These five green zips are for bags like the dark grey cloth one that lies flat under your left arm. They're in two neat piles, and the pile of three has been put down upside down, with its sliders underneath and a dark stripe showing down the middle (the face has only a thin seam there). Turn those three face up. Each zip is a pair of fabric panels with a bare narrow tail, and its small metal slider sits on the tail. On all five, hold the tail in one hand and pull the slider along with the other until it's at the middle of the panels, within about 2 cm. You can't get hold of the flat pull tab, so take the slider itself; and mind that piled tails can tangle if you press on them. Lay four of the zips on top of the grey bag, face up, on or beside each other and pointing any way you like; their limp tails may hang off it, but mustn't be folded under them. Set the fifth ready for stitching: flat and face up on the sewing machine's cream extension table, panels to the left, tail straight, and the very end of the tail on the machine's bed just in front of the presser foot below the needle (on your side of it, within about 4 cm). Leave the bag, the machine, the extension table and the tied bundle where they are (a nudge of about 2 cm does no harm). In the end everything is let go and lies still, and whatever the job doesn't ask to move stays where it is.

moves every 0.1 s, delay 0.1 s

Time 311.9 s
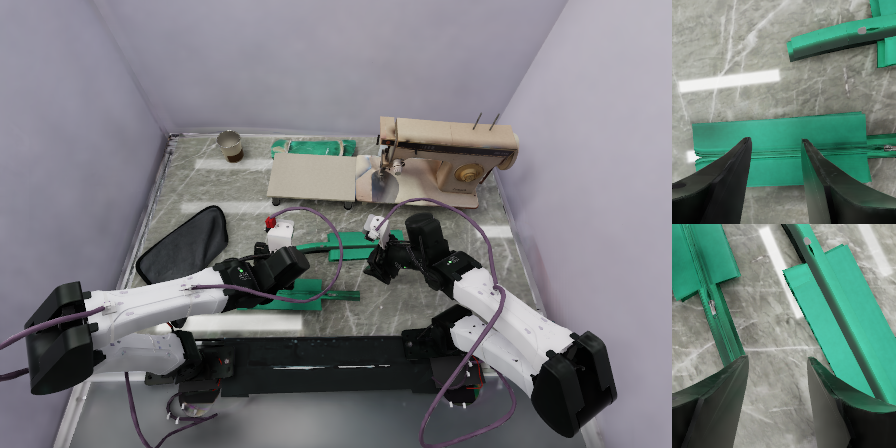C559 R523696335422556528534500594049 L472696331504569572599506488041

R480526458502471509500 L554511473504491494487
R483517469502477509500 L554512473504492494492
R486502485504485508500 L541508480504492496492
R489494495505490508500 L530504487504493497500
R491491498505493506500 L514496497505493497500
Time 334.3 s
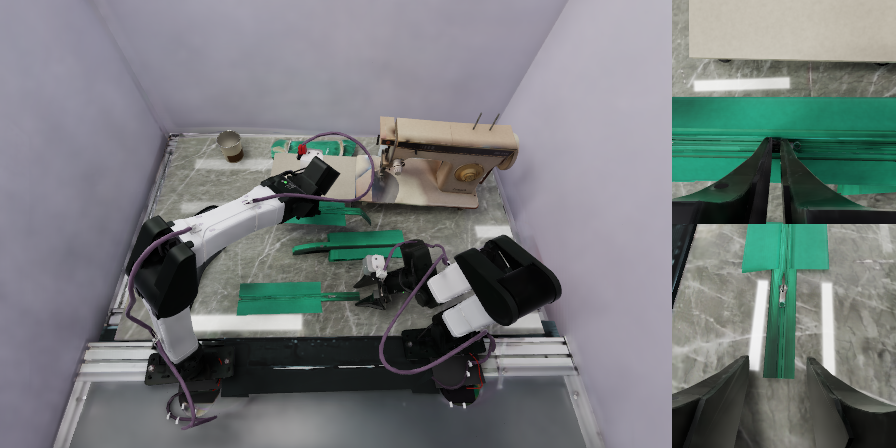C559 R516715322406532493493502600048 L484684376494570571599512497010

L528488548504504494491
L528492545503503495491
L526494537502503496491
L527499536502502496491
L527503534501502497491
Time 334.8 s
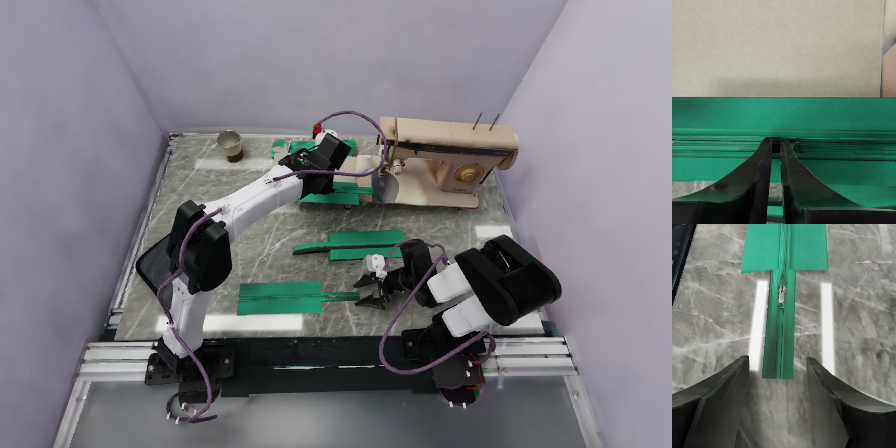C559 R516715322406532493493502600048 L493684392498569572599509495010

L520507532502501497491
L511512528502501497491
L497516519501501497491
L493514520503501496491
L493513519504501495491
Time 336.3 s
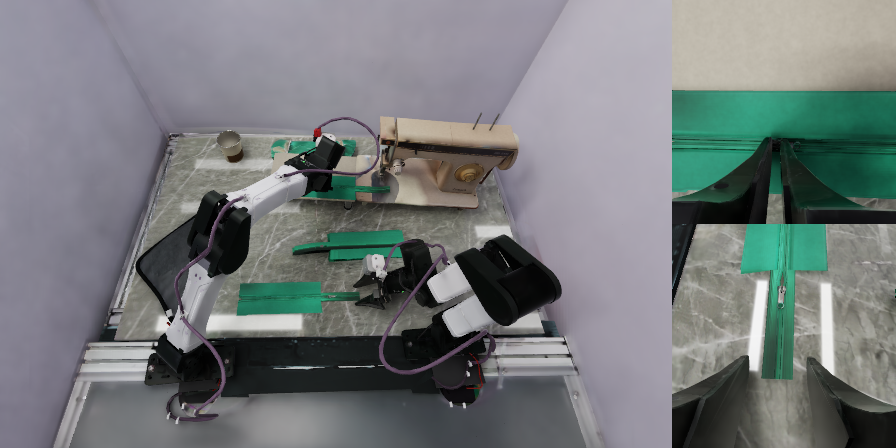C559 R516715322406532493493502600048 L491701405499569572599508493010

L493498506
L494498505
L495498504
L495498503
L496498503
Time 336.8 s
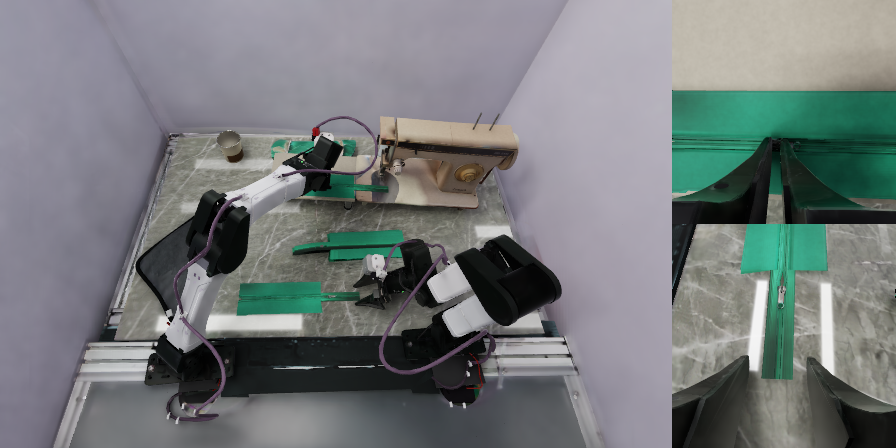C559 R516715322406532493493502600048 L490700406499568573599508493010

L496498502
L497498502
L498498501
hold
hold
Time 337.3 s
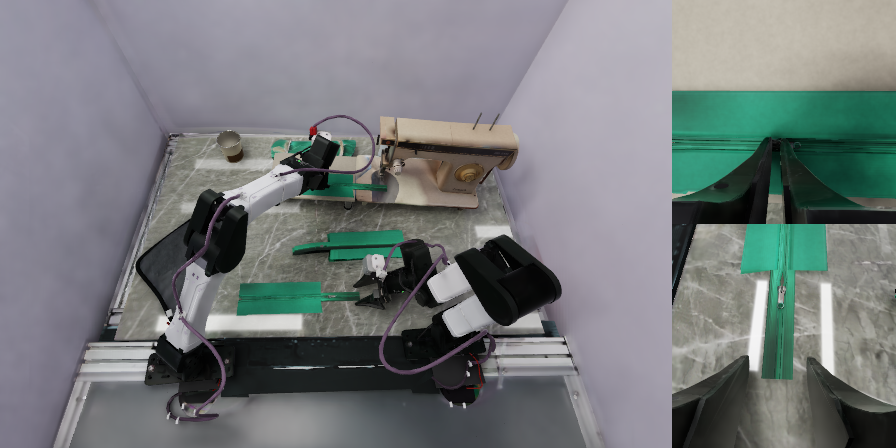C559 R516715322406532493493502600048 L489700407500568573600507494010

L502498499
L502499499
L501498499
L501498499
L501498500
hold
hold
L501498500
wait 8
R499502500 L501499501
R498504501 L501498503
R498506501 L500498506
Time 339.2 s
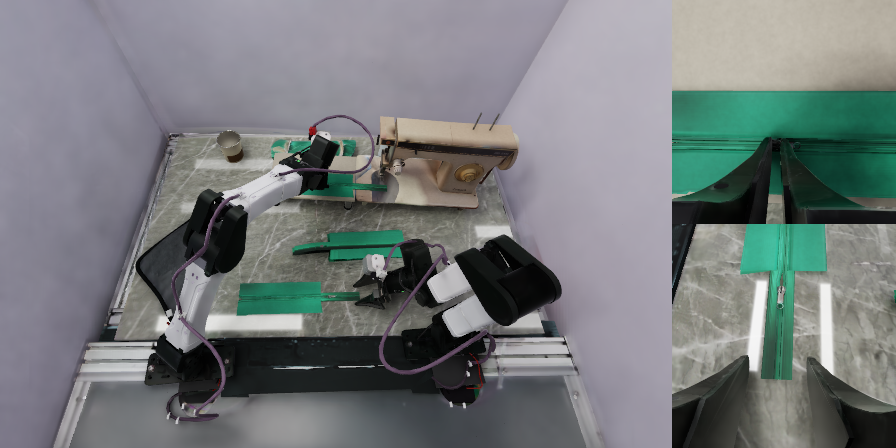C559 R516715323405532493493501600048 L489700407500568573600507494010

R498508501 L500498509
R499505501 L501498512
R499503501 L501498515503500500491
R500503500 L501501514503500500491
R500503499 L502506511
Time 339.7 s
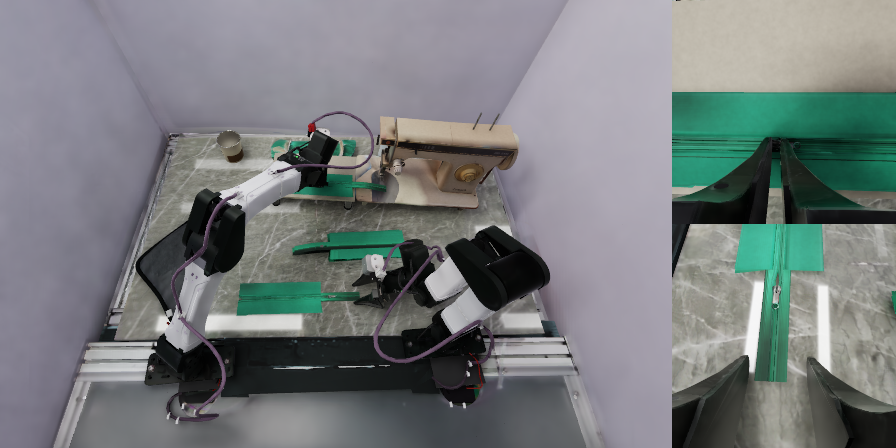C559 R516716323405531493493500600048 L489698407501570572600506493010

R500504499 L502508510
R500504499 L502508510
R501504498 L502508511503500501515
R501503499 L502507510503500501515
R501503498 L501502509503500500514
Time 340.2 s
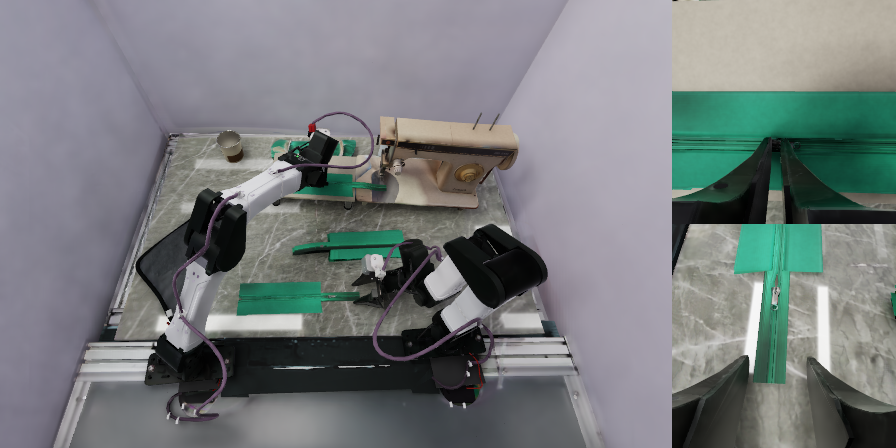C559 R515716324405531493493500600048 L489700408501570571600506493016

R501503498 L501497507503500499500
R501503499 L500497504
R502503499 L500498502
R502503499 L500498501
R502503499
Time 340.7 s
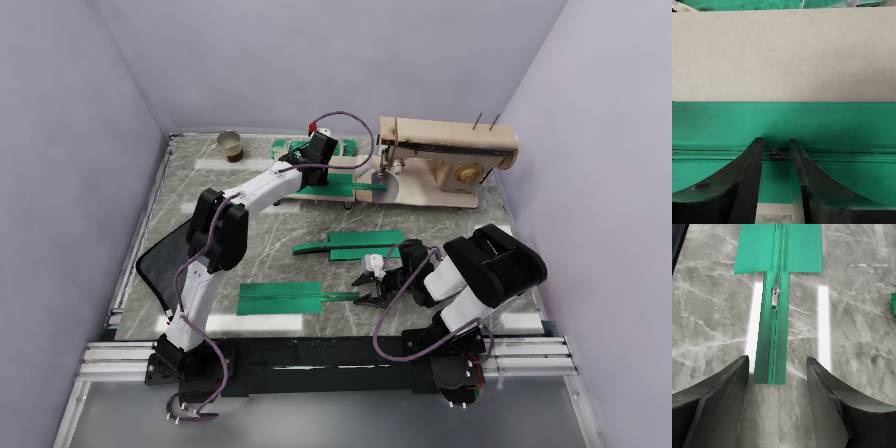C559 R515716324405531493493500600048 L489700410501568573600506493024

R502503498
R502503499 L500492499
R502503498 L500485499
R502502498 L500473493
R502502498 L500466485
R502502498499501499460 L500475459498498502500
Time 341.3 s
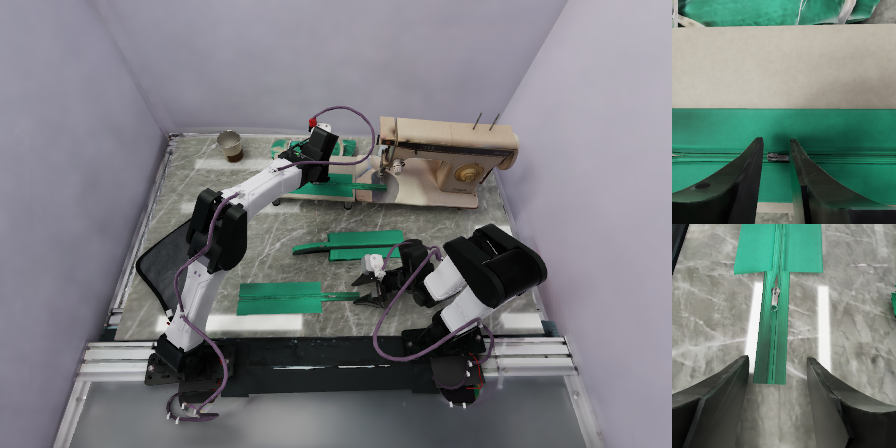C559 R515716324405531493493500600048 L490696411502567574600505493024

R502502498499501499460 L503479437499497502500
R501502498499501499464 L505481417500496501500
R502502498499500499477 L512482410503496499500
R502502498499500499477 L513486413505495498500
R502502498498501499477 L508494416504493498500
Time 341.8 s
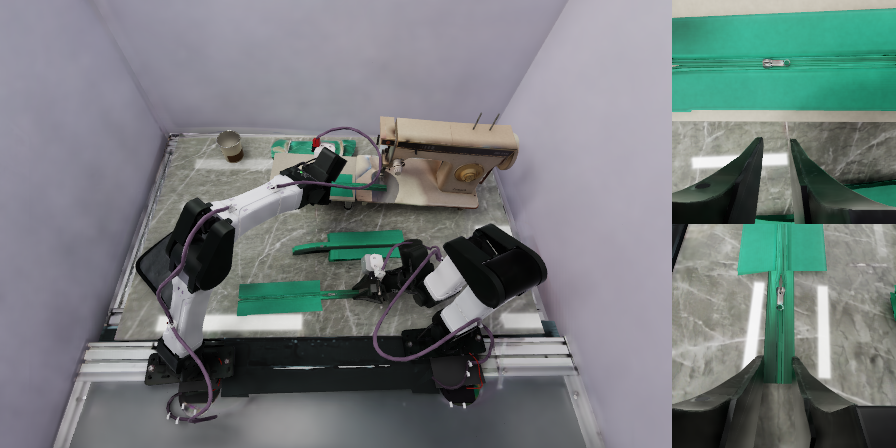C559 R515716324405531493493500600024 L491695387498571571599510492024

R501502497 L504498418504491498500
R501501497 L502500417503491498500
R501499497 L499501414503490499500
R502497497 L496502413502490500500
R501496498 L493505416502490501500
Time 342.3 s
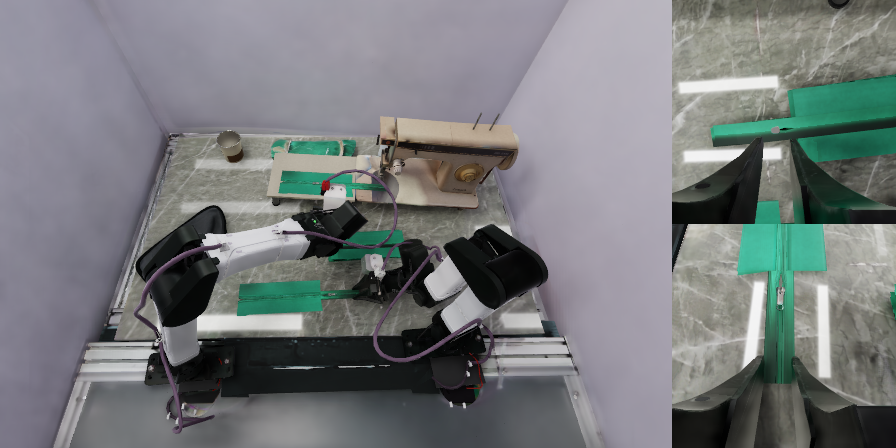C559 R515716324405531494494501600024 L498696356498569572599509494024

R501496498 L489509419502490502500
R499496498 L486516435502490503500
R499496499 L485522450502491504500
R499496500 L486528465502492504500
R499496500 L487537473502493506500
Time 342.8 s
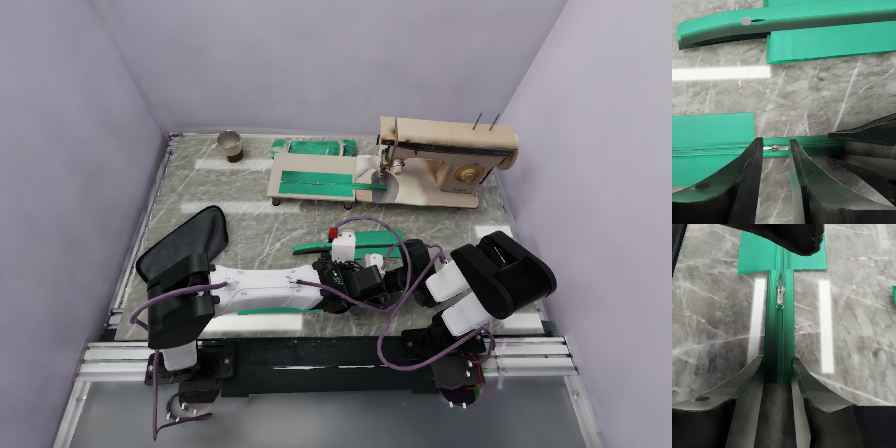C559 R516716323406533494495502600024 L504700329498569573600505498024

R498496500 L485537479502494507500
R498496499 L485531481502496507500
R498496500 L484518488502497506500
R498496500 L485508494503498505500
R498496500502499502490 L484505497503498505500
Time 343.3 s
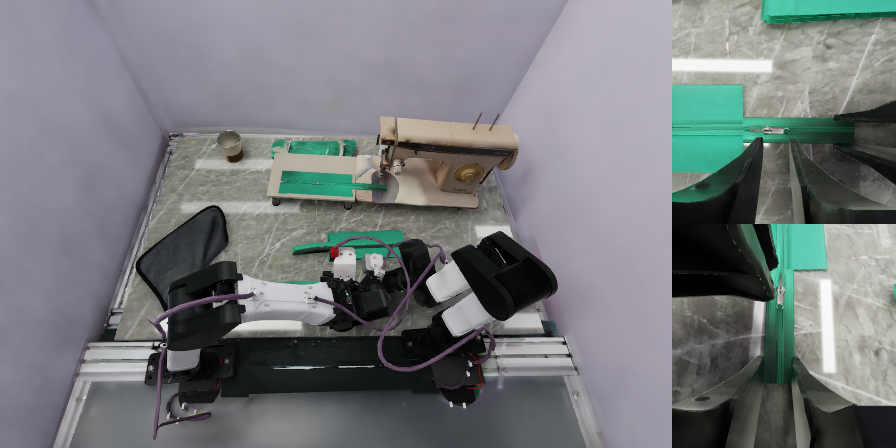C559 R516716323406533494495503600024 L505710323494569572600506502024

R498496501502498502490 L484505497503499506500
R498496501502498502490 L483506496502499506500
R498497501502498502490 L483506496502499507500
R498497501502498502490 L484505496502499506500
R498497501502498502490 L489502497501500505500
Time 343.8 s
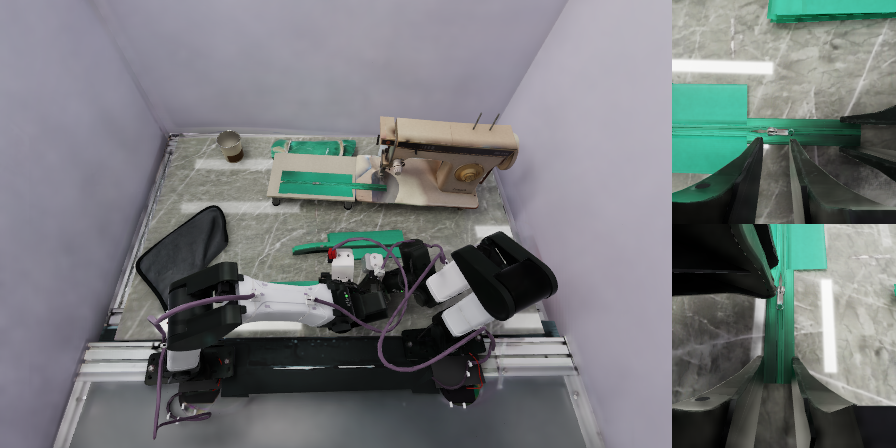C559 R516716323406533494495504600024 L503711323493568573600506504024

R498497501502499502490 L492501498501500504500
R499497501502499502490 L495500499
R499498502 L497500500
hold
hold
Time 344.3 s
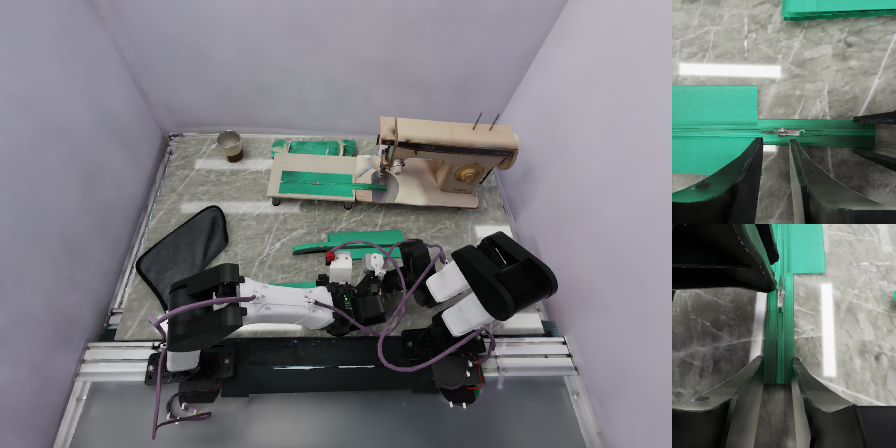C559 R516715323405531493494503600024 L501711322490567574599510504024

hold
hold
hold
hold
L501503502
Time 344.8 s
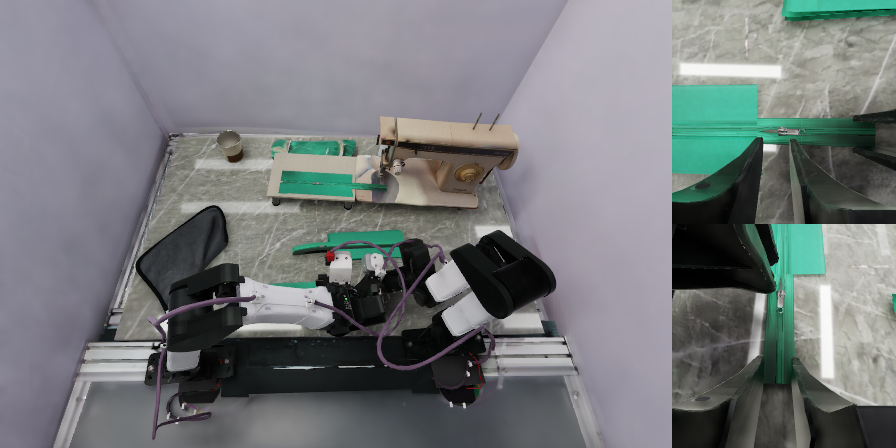C559 R515715323405531493493502600024 L501711322490567574599510504024

L502505505499499500500
L503506506
L504507507
L505504506
L506502506
L505502505
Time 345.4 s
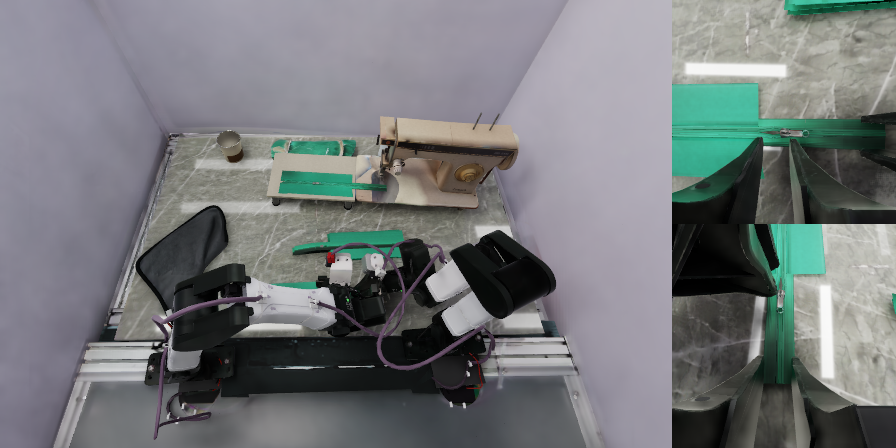C559 R515715323405531493493502600024 L500713322489567574599513504024

L505503505
L504503504
L503504504
L503503504
L503503504
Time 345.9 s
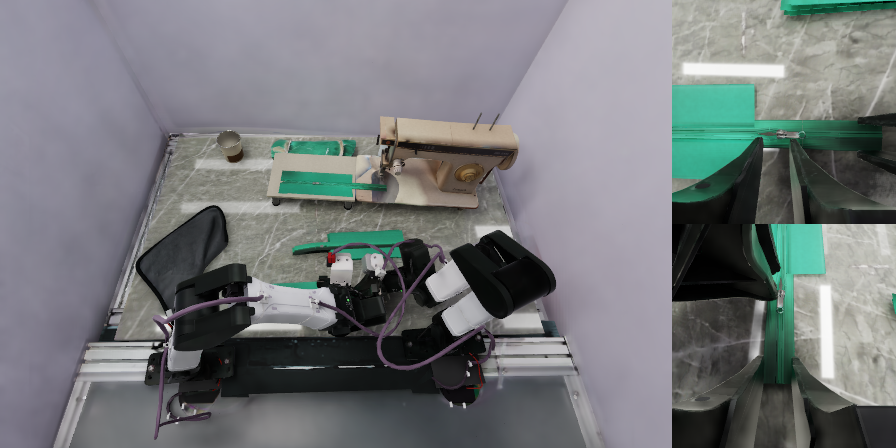C559 R515715323405531493493502600024 L501714323489567574599512504024

L502504504
L502504504
L502504504
L502503504
L502503504
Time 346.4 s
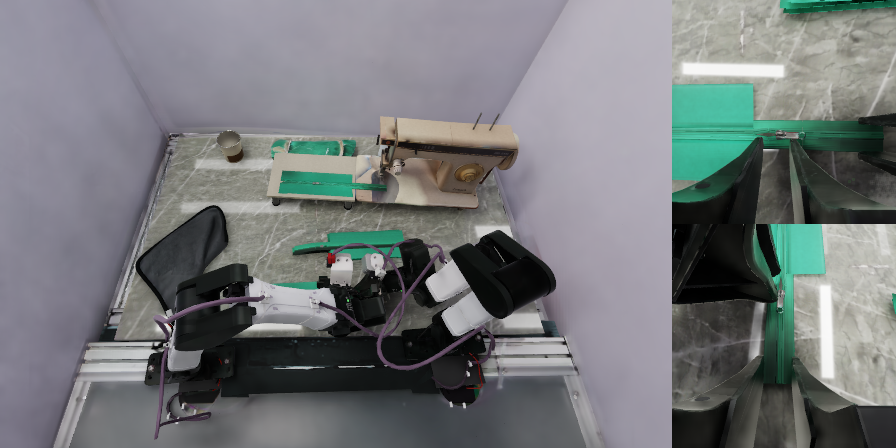C559 R515715323405531493493502600024 L501715323489567574599512504024

L502503504
L502503504
L502503504
L502502502
L502502500
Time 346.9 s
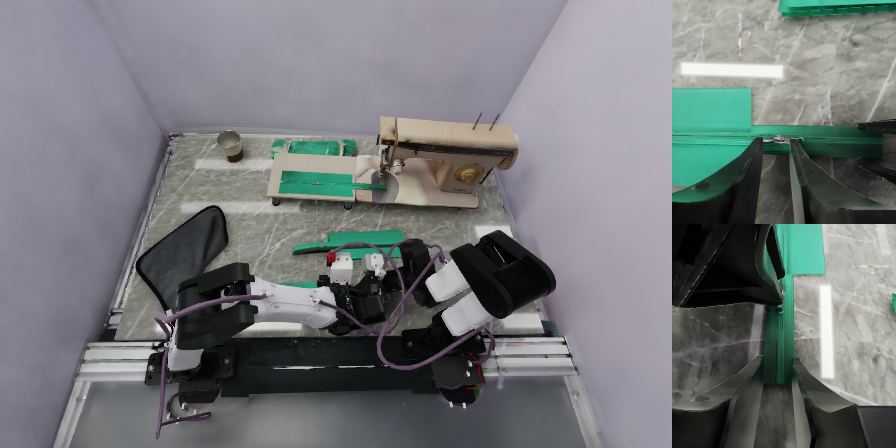C559 R515715323405531493493502600024 L501715324489567574599511505024

hold
hold
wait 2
L500503498
L500505499
L500505499
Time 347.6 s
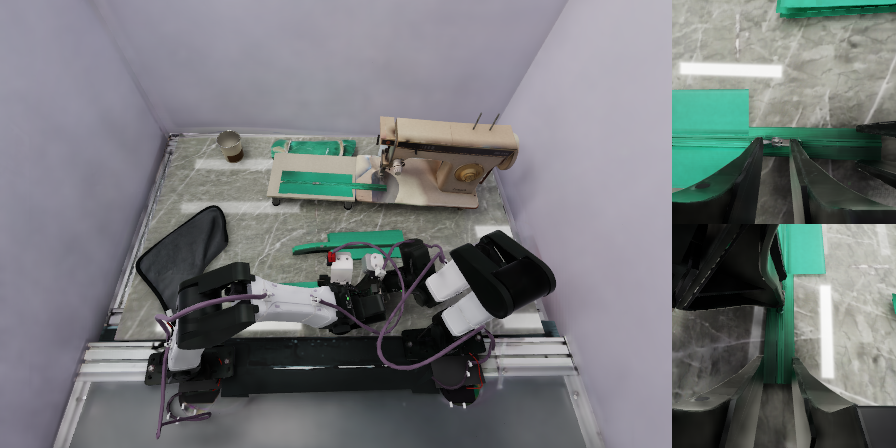C559 R515715323405531493493502600024 L501716324490567574599510505024

L500504499
L500504499500500500477
L500504499500500500476
L498504499500500500485
L498504498500500501491
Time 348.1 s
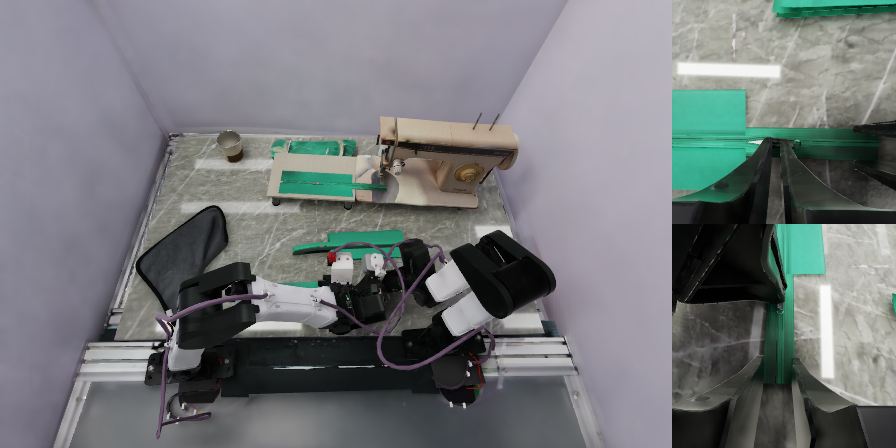C559 R515715323405531493493502600024 L502716324490567574599510504010

L498504498500500501491
L498504498499500501491
L494502498
L491501498
L479499497
L467498496
L456497496
L451496495
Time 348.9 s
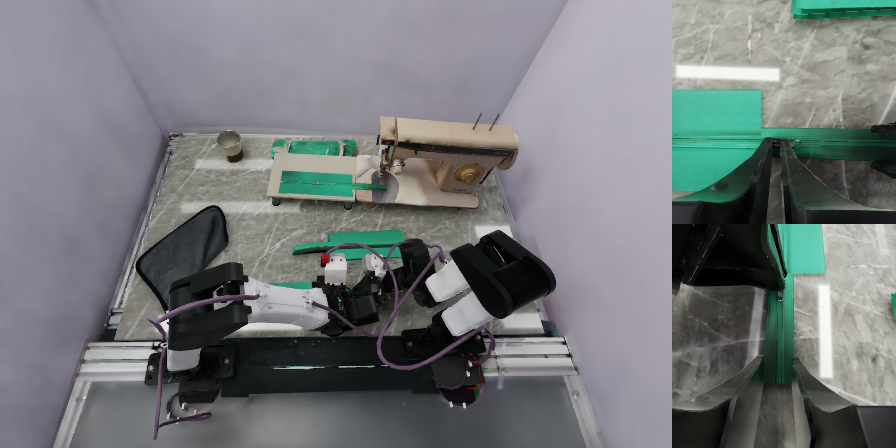C559 R515715323405531493493501600024 L497716324491565575600508505010

L464496496
L457495496497500504491
L457495496497501505491
L459494496497501505491
L462494497498501505491
